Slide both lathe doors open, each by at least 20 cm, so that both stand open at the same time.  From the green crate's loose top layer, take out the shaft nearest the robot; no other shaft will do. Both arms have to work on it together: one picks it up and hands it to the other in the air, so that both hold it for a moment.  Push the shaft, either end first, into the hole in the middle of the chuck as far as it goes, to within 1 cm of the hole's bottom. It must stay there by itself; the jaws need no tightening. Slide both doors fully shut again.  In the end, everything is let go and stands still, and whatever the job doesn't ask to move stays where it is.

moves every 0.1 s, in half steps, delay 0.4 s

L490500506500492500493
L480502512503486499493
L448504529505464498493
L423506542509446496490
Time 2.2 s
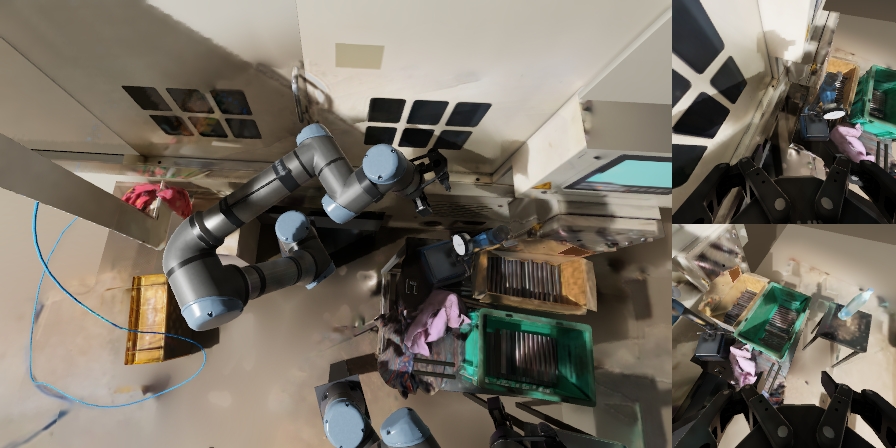C573 R600713194542590512530498405088 L560706336548587515529500404087

L391506559512426495490
L368508572513410493493
L352508581515400492486
L341510585516394491487
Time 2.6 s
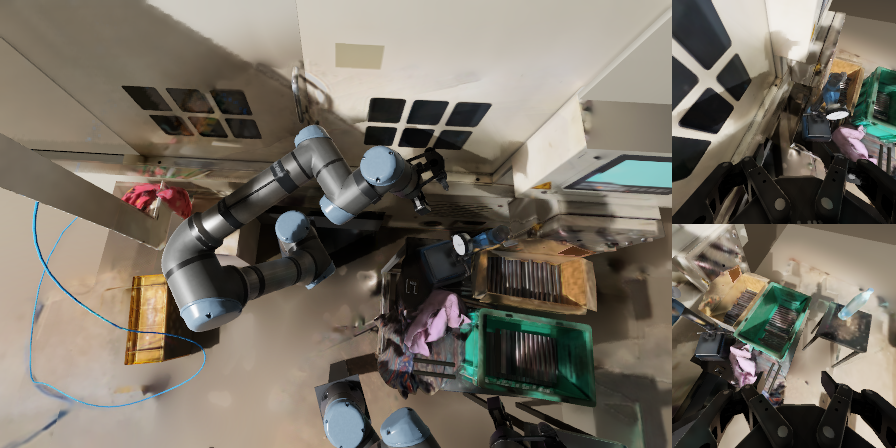C573 R600713194542590512530498405088 L556706338547586520538502407081

L335508586516390491484
L334508585516388491486
L333508587518388492482
L331508586518388492486
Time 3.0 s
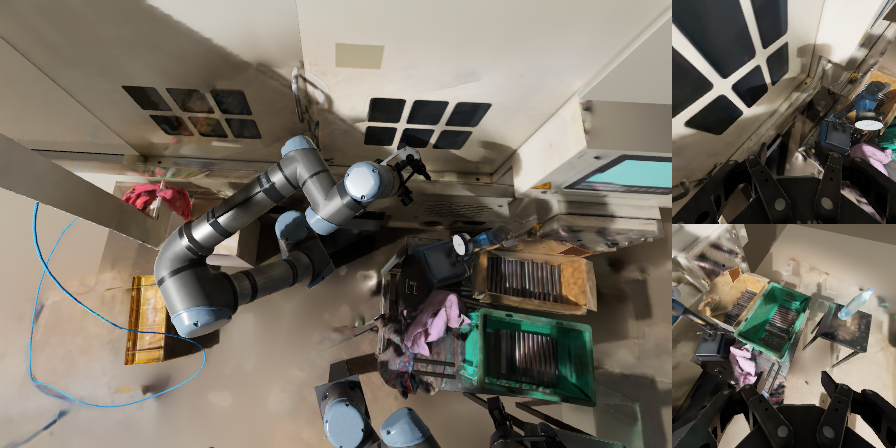C573 R600713194542590512530498405088 L541707347537583541569505428074

L331508586518388492483
L332508584518388492485
L340508577517394493483
L347508572515398492486
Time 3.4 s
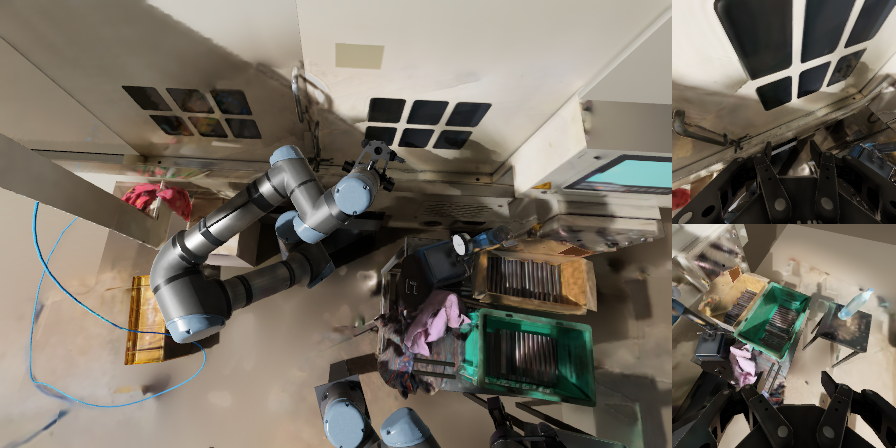C573 R600713194542590512530498405088 L521708358516579559594505467060

L377506556512418495489
L404506544509436496493
L437504528506458497500
L462502516505476498500
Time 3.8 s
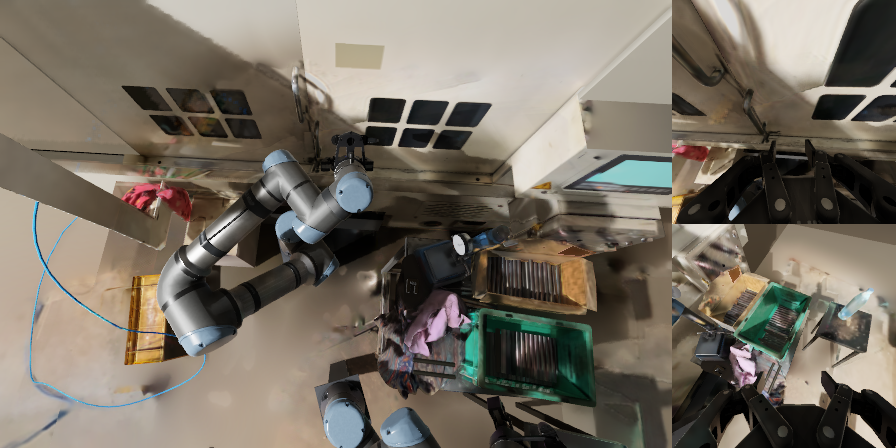C573 R600713194542590512530498405088 L501709368490574566599503513045

L479502509503486499500
L489500503502494501500
L495500502
hold
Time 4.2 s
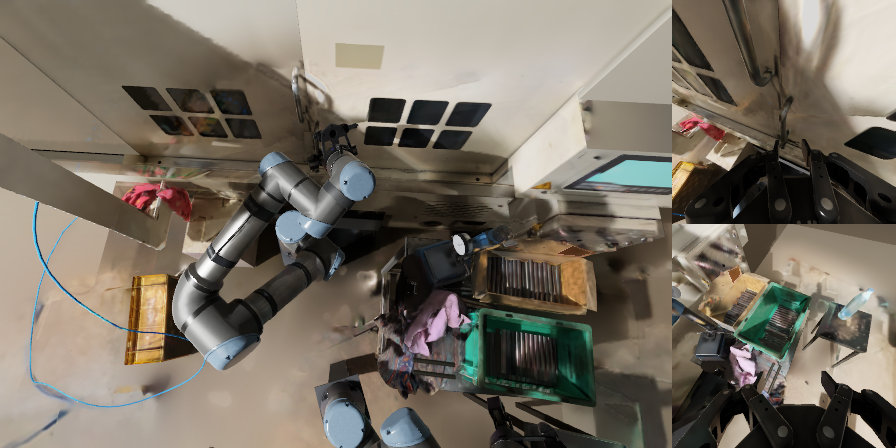C573 R600713194542590512530498405088 L491709373475573564593500536038

hold
hold
hold
hold
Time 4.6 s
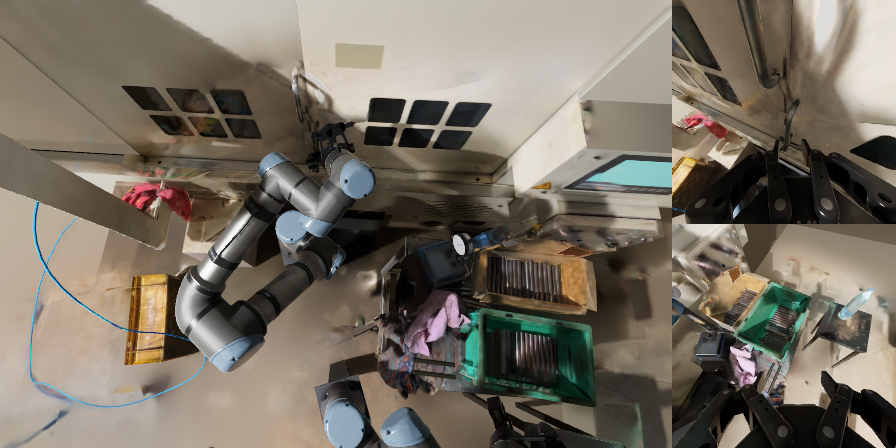C573 R600713194542590512530498405088 L489709373473572564592500539038

L496510512
L490520522
L481536544
L471552562
L470554564501500498482
L471552562501500498482
L480536546501500498482
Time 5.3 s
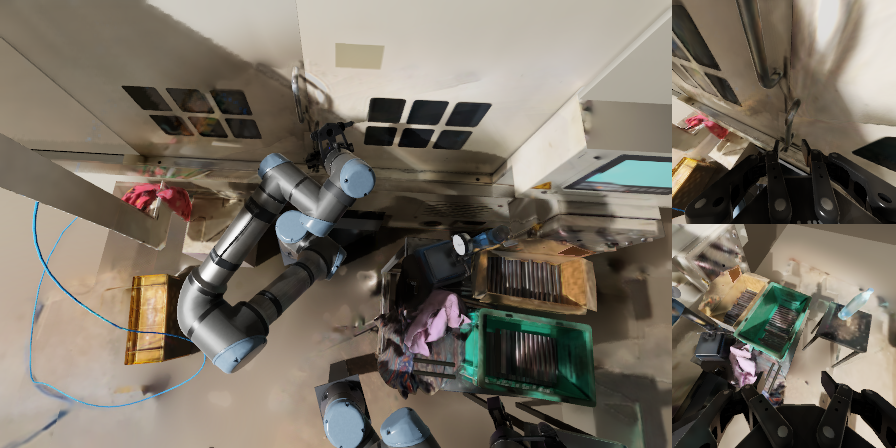C573 R600713194542590512530498405088 L488711375472572564592500540038

L487522529
L493512517500500500490
L497504510
L498502504
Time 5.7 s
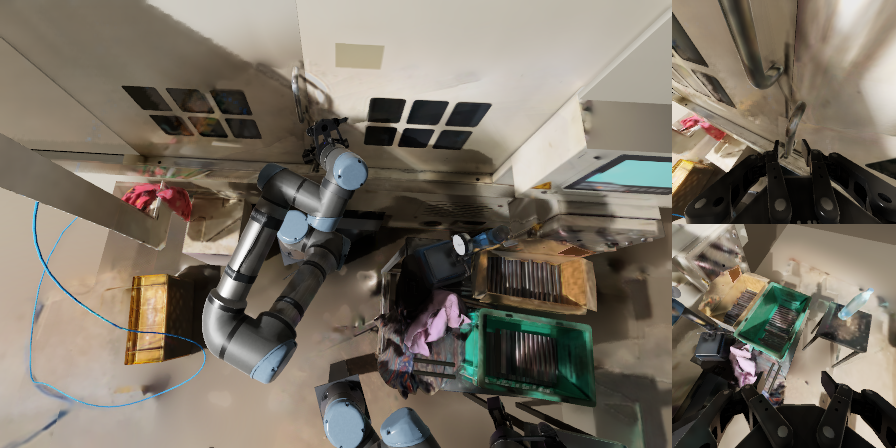C573 R600713194542590512530498405088 L485718382472572564592500540030

hold
hold
L509500500
L519498499
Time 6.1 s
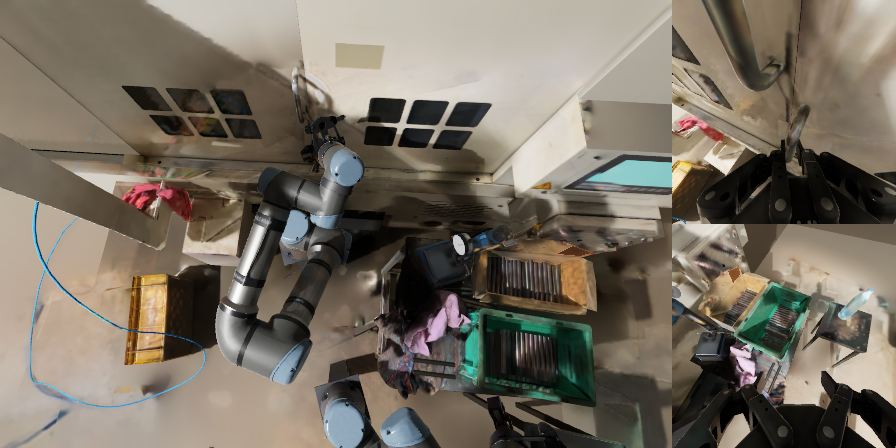C573 R600713194542590512530498405088 L484719384472572564592500540020

L545498497
L565498497
L592498493
L610498494
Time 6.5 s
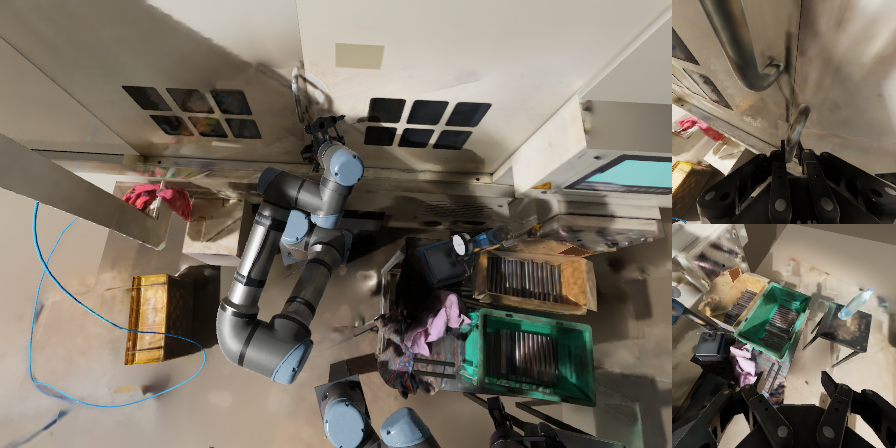C573 R600713194542590512530498405088 L484719384472572564592500540020

L627498491
L636498492
L643498491
L646498490
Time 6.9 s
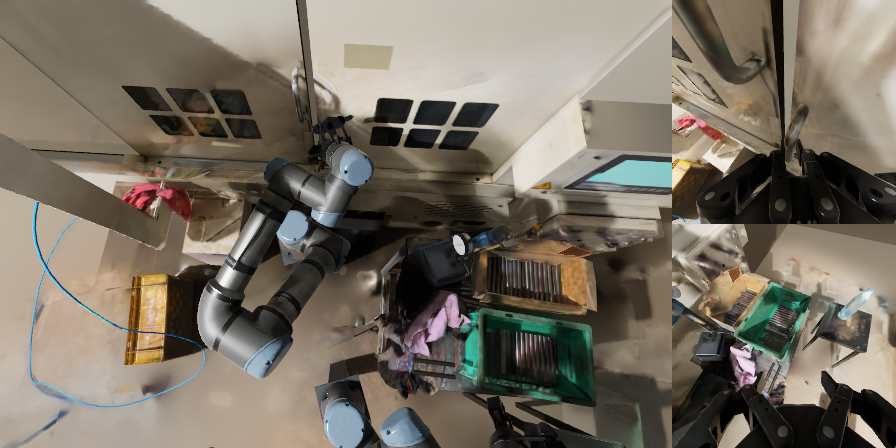C573 R600713194542590512530498405088 L492719384472572563592500540020

L648498491
L649498489
L649498489
L649498489
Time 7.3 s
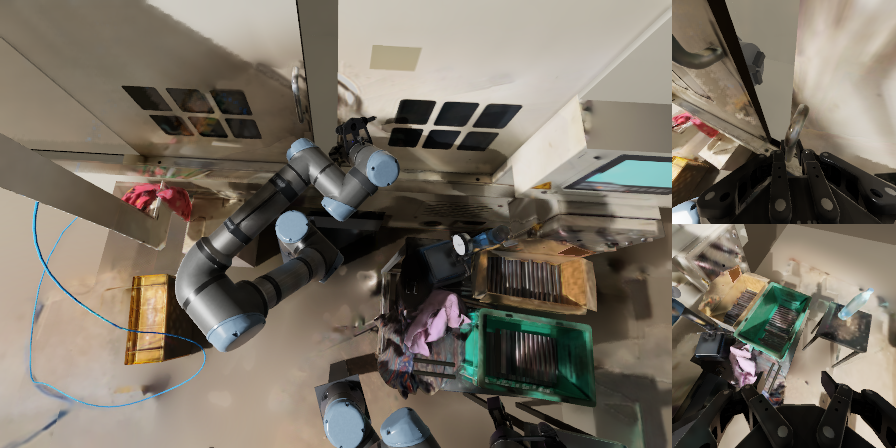C573 R600713194542590512530498405088 L508719383472573563592500540020

L642498490
L635498491
L609498493
L585498494
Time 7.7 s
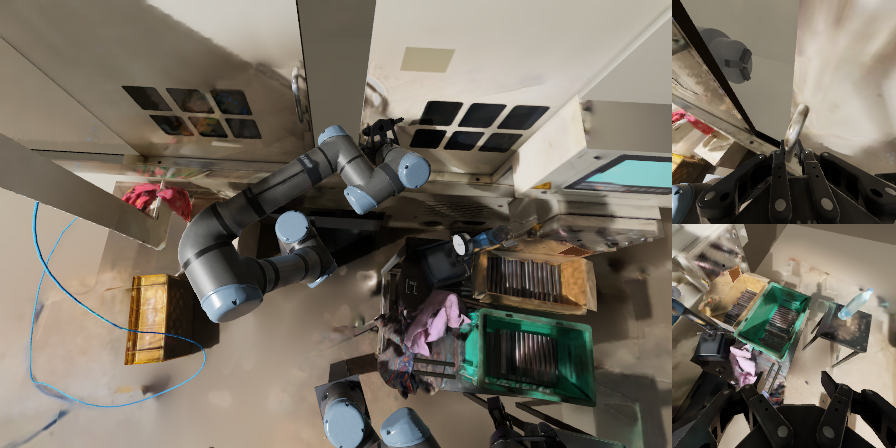C573 R600713194542590512530498405088 L526719382472572563592500540020

L555498495503500499514
L533498497503500499514
L519498499500500500514
L510498499500500500514
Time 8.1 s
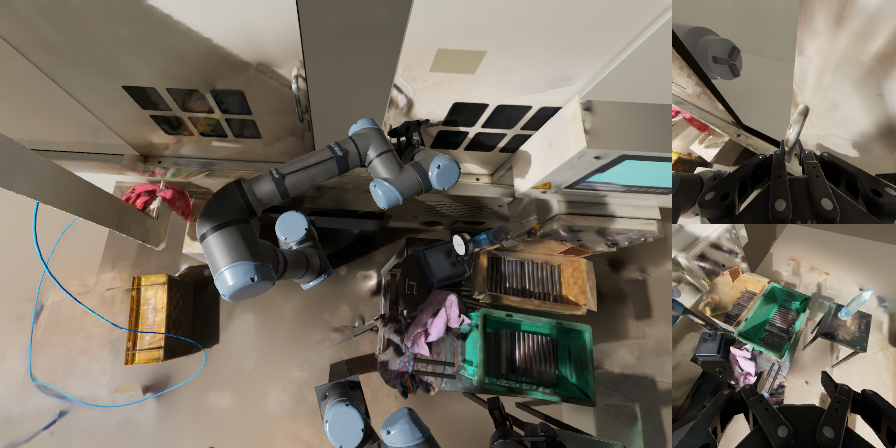C573 R600713194542590512530498405088 L539719381472572563592500540020

L505496498500500500507
L504498497
hold
hold
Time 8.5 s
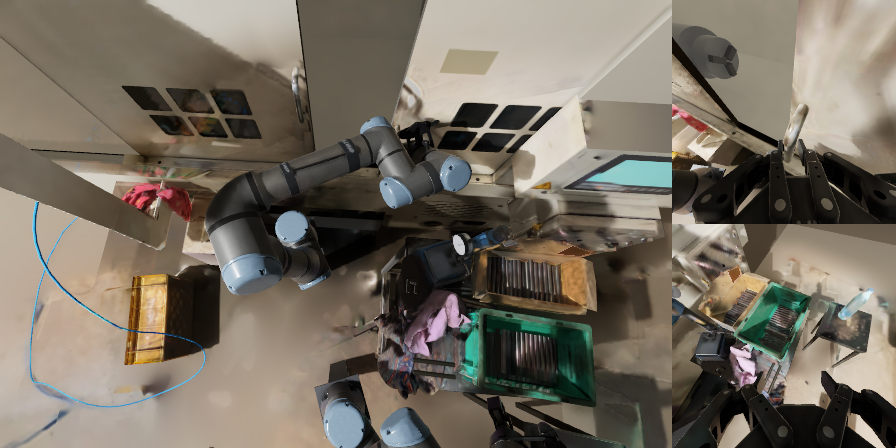C573 R600713194542590512530498405088 L544719381472572564592500540034

hold
hold
hold
R508510507500494504500 L502490492
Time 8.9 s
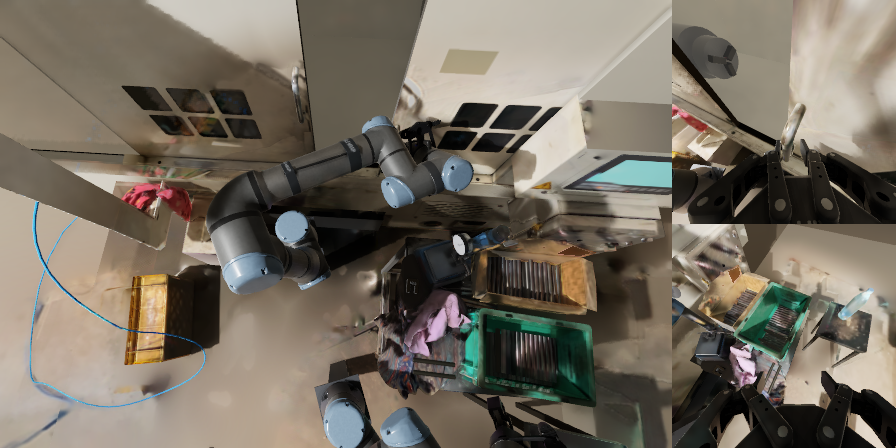C573 R600713194542590512530498405088 L545719381472572564592500540034

R517520514498486508500 L507478483
R541548533497466519488 L507452465
R563572552495448527488 L509428450500496500500
R586602572493430537476 L478408456500486500500
R604622586494416545476 L447392467500474500500
R615636594494406549471 L406380485500462500500
R621646600494400553475 L373368500500452500500
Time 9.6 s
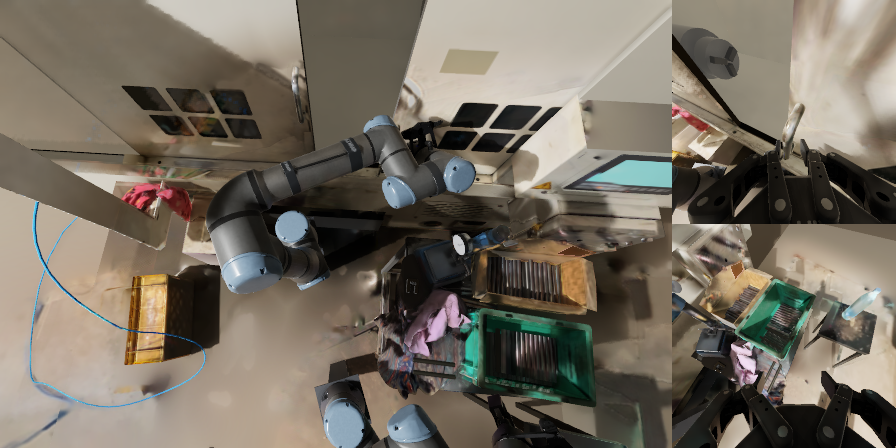C573 R603716196537592514538499407088 L546716378472572563592500540034

R623650600493398555471 L349360510499446497500
R625654601493398555475 L336356514499442497500
R616666597492402553470 L329354514499440497500
R605676591494408549475 L326354515498440499500
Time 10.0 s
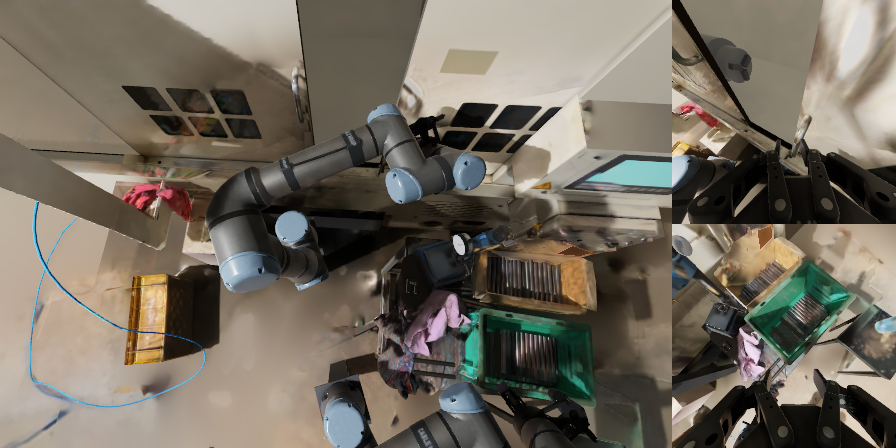C573 R613729205516597519564504423066 L540705375467572561588500548034

R576694575494426540482 L326354515498440499500
R551708562496442532487 L326354515498440499500
R520706543498462521500 L329358514498440499500
R498700529500476513500 L330364515501442498500
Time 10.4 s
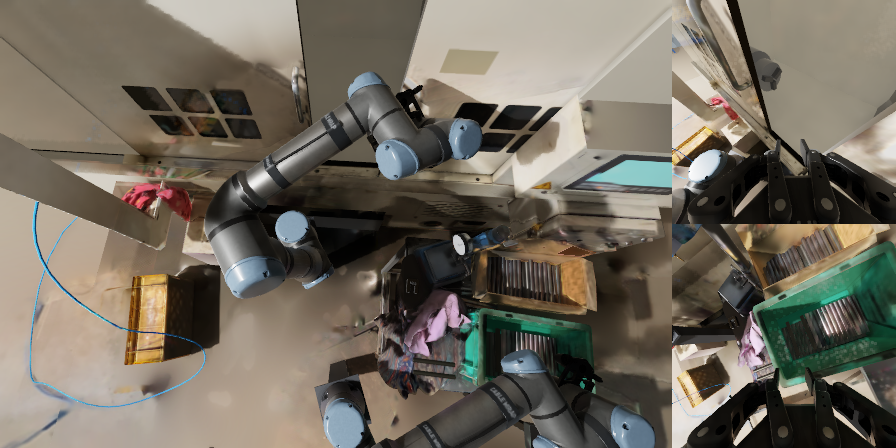C573 R630749218483597514589522459039 L519685377452573550572500569034

R488666518499488506500 L343404517501452498500
R484632509500494504500 L354442521500460500500
R486586506 L377488522500472500500
R490552501 L395522523500482500500
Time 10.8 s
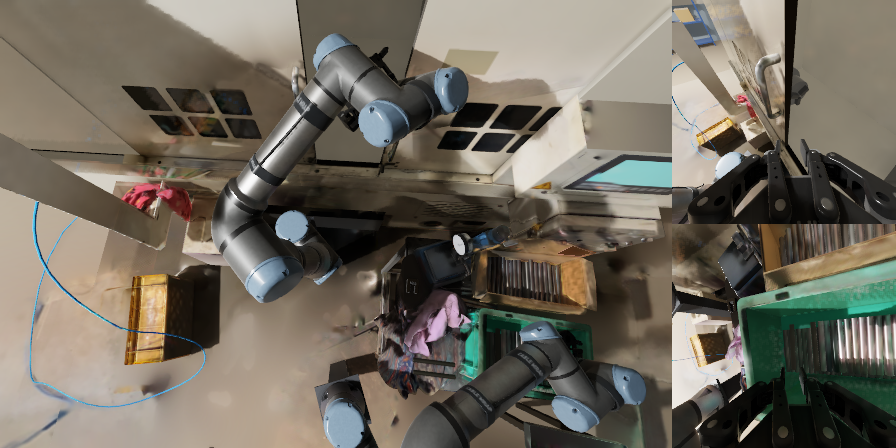C573 R636773225468595507592532480026 L498668379442573536553500585034

R495528502 L418540522500490500500
R497516501 L435546519
R497508501 L457536513
R499506502 L473526508
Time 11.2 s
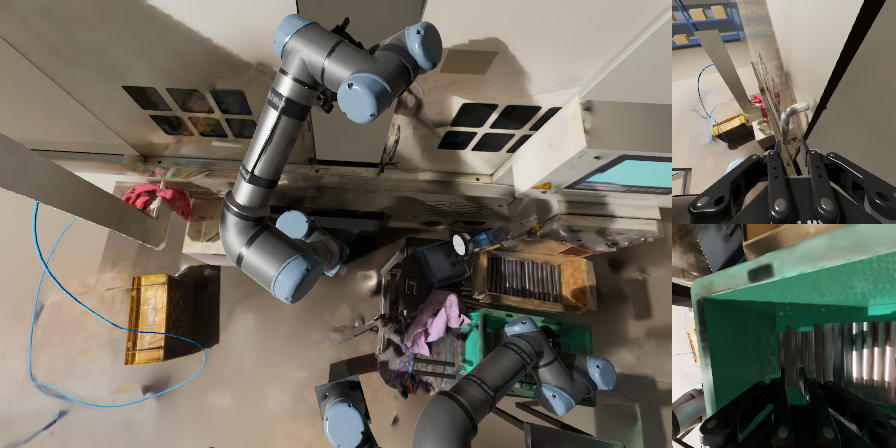C573 R634788226467594506592534482026 L482661382437573527539500592034

L486514504
L494508503
L497504501
hold
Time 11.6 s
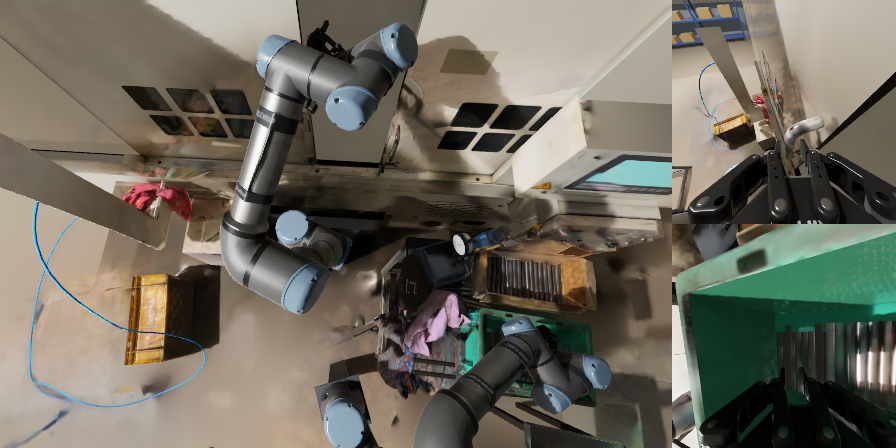C573 R634790226466594506592534482026 L475666384437573525537500593034

hold
hold
hold
hold
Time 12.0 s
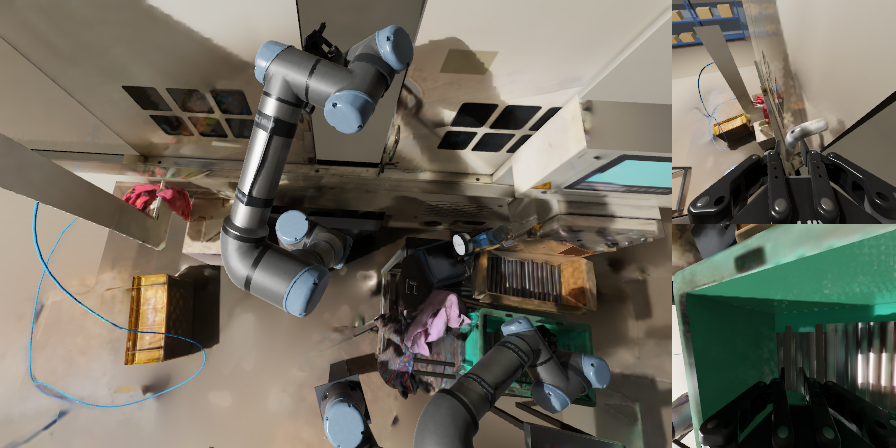C573 R634790227466594506592534482026 L474667384437573525537500593034

R493512496
R485524494 L501498498
R473550492 L501498498500500500482
R462572491 L501498498500500500482
R462578495 L501498498500500500482
R465580497
R472566501 L500500500500500500483
